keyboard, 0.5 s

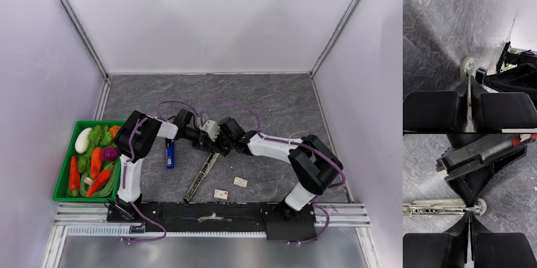R 44 900 423, -56 76 32, 50 -1 87, 0. L 30 934 439, 87 48 -8, 45 -86 -23, 0. Camera 954, -2 87 48, 100 2 0

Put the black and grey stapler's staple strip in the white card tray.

R> f1 w1 z14
